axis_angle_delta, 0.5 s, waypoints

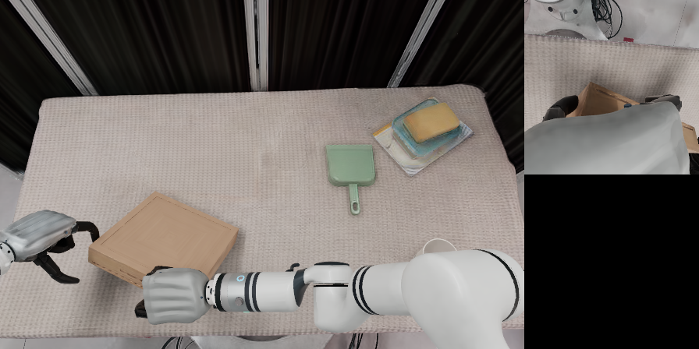R 274 172 148, 7 21 -97, -10 97 20, 87, tips 7 73 138, 2 149 146, -7 86 89, -22 89 75, -39 89 66. L 339 344 156, -35 -39 -85, 94 -15 -32, 72, tips -31 80 133, -24 141 147, -5 80 81, 14 85 86, 29 89 67. Camera 212 4 871, 39 1 -92, 0 -100 -1

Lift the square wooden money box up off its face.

right position: 3.6 -5.2 4.7; rotation: 0.91 0.40 0.14 5.1; gripper: 8.4; thumb: 0.0 0.0 0.0; index: 0.0 0.0 0.0
left position: 1.7 -6.4 3.9; rotation: -0.63 0.69 -0.36 5.0; gripper: 6.9; thumb: 0.0 0.0 0.0; index: 0.0 0.0 0.0
